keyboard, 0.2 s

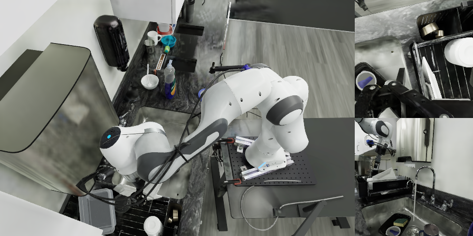R -88 812 210, 26 95 -16, -43 -3 -90, 88. Camera 1081, 0 83 56, 100 0 0

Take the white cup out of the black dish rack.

> a8 f7 s23
